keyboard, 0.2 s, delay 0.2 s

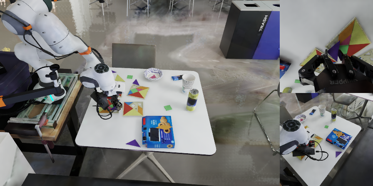R -146 885 897, 13 97 19, -65 -6 76, 41. Camera 920, 0 65 76, 100 0 0

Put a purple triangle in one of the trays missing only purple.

> d1 x2
